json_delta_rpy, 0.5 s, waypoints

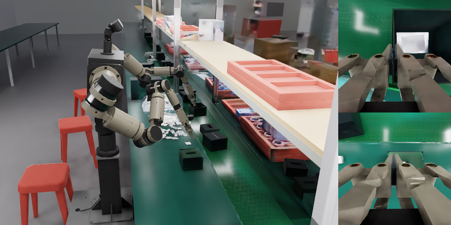R 431 -238 157, 44 0 -90, 0 -100 0, 0. L 619 577 53, 37 8 -93, 20 -98 0, 2. Camera 93 -1769 858, 13 93 -34, 99 -14 0

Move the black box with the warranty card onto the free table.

{"right": {"rotation": {"roll": -0.1, "pitch": 0.0, "yaw": 0.0}}, "left": {"position": {"x": -39.2, "y": -32.2, "z": 74.4}, "rotation": {"roll": 0.0, "pitch": 0.1, "yaw": -0.1}, "grip": 0.00}}
